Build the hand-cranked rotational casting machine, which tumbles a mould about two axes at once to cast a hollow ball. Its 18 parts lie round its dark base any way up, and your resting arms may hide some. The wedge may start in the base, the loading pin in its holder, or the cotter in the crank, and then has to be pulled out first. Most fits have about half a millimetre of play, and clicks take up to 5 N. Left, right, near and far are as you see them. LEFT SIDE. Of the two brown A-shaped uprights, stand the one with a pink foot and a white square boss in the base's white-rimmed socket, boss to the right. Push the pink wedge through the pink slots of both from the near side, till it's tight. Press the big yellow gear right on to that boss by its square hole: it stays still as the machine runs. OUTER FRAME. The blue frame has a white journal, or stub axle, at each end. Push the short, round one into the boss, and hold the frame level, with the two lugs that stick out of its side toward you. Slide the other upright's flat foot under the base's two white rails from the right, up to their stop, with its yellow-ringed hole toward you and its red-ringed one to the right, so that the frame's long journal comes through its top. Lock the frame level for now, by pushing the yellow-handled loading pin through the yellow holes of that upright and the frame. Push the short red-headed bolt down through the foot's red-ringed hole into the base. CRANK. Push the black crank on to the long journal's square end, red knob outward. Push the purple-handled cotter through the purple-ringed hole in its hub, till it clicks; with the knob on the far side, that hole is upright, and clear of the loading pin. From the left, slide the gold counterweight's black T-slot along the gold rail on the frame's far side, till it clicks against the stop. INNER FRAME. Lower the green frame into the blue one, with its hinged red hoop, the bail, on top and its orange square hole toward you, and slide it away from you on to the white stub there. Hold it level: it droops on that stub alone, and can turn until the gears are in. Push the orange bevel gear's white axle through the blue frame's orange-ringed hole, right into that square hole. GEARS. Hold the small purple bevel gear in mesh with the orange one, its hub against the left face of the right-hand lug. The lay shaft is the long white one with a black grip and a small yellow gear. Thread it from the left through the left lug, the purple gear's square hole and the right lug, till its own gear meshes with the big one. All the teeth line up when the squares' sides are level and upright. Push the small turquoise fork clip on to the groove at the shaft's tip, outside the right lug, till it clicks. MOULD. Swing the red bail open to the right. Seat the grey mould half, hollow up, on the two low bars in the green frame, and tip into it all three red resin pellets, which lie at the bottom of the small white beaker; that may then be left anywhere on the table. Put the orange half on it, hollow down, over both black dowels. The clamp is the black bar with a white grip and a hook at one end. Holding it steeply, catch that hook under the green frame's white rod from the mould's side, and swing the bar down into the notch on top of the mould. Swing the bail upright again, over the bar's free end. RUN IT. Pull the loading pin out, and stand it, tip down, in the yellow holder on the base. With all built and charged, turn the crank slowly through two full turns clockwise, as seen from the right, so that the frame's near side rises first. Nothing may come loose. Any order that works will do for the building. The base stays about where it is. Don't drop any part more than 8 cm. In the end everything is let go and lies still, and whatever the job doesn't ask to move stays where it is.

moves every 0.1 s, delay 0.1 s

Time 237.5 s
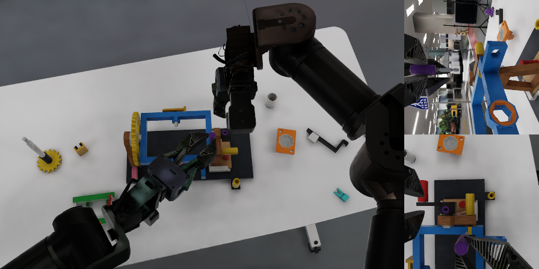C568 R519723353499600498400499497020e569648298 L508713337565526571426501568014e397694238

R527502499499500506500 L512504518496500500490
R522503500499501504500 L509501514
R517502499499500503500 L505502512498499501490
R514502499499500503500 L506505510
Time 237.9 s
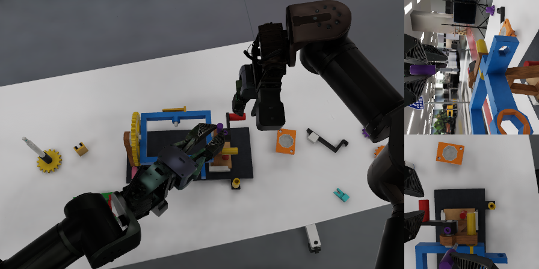C568 R528723354492600496400492497020e576648296 L512715342565529570426503568014e403695244

R516502501500501502500 L506503510
R512502500500500502500 L504503508
R509501499 L503503506499500500490
R507502499499500501500 L502502505
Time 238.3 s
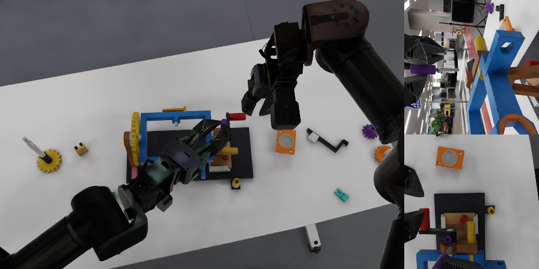C568 R533723354489599496401488497020e578648296 L514716345565530570426504567014e406696246

R506502499499500502500 L502503505
R506502500 L502504504
R507502500500500501500 L502504504
R506502499 L502504504
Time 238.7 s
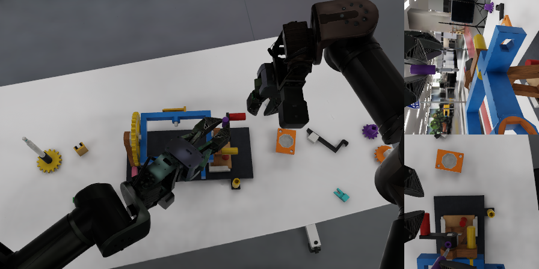C568 R536723354487599495401486497020e579648295 L515717347565530570426504567014e407696247

R504501499 L501502503
hold
hold
R499502499
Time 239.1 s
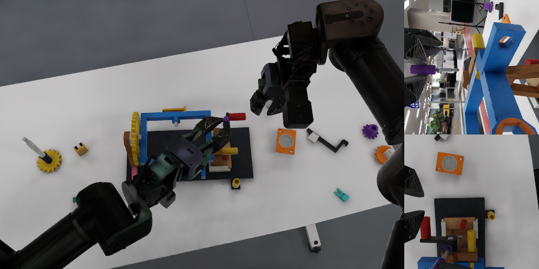C568 R537723354486599496401486497020e580648295 L516718348565531570426504567014e408696248

R499502499
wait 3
L501503500
L501505500
L501505499
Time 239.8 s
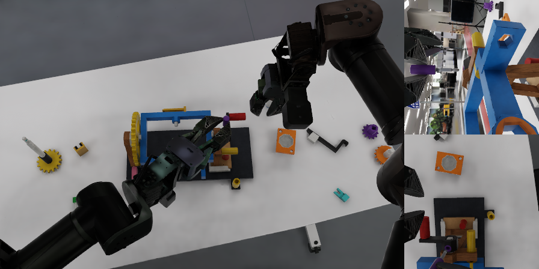C568 R537724354486599495401486497020e580649295 L516718348565530570426504567014e408696248

L500505499
L500504499
L500504500
L500504500
